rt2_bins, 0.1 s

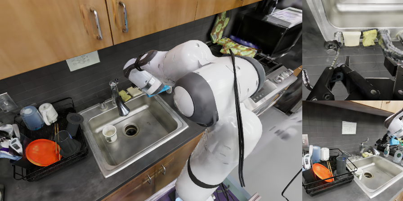R 592 -81 309, 62 8 -78, -5 100 7, 77. Camera -93 278 972, 58 -37 -72, -54 -84 0

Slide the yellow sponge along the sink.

0 133 134 120 131 124 131 36
